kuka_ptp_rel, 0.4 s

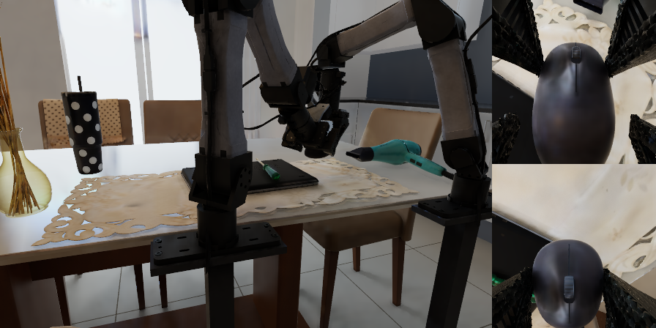R joints 27 107 87 -71 -7 81, 297 -99 112, -8 9 -99, -82 -57 1, 60. L joints -49 90 44 7 4 4, 266 -55 103, 44 -63 -64, -81 -58 0, 93. Camera -423 351 268, 92 -28 -26, -29 -96 0

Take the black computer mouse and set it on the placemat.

R: PTP_REL {A1 -7.76, A2 -4.39, A3 -11.33, A4 5.25, A5 -1.87, A6 -8.28}
R: GRIP(19.3)
L: PTP_REL {A1 1.15, A2 -9.89, A3 -2.29, A4 -9.33, A5 0.70, A6 0.13}
L: GRIP(93.6)
